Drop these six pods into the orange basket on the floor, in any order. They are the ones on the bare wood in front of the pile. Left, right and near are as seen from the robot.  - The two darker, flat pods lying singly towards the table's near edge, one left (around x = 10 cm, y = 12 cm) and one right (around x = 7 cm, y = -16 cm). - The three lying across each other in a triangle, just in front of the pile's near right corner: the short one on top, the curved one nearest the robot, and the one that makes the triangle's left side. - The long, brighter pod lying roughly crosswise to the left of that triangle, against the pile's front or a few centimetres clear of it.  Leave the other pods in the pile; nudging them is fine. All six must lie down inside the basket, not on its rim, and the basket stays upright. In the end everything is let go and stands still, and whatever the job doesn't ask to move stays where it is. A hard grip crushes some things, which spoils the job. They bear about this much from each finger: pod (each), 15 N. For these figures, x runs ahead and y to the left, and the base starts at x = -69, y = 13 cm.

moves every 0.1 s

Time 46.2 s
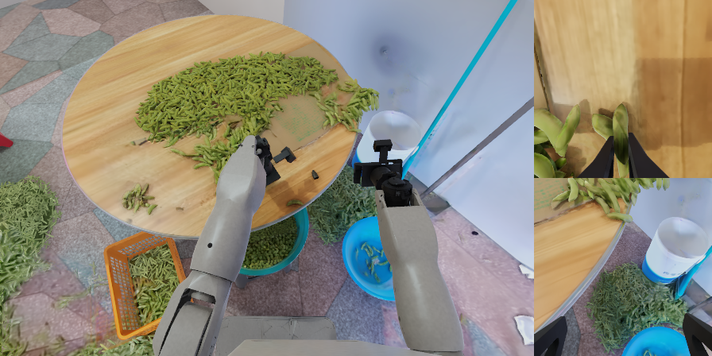C561 R587680365508560580599486500089e579651213 L505696356518598510549500413011e473646244 E500562

hold
hold
hold
hold
L499491500
L499482500
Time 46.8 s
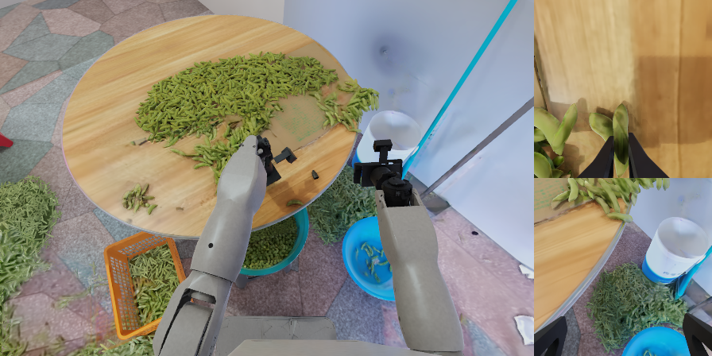C561 R587680365508560580599486500089e579651213 L506695355518598509548499413011e472646244 E500562

L489469496
L474461494
L451473487501502502500
L433492479500504503500e462506478
L426506471498506503500e459506472
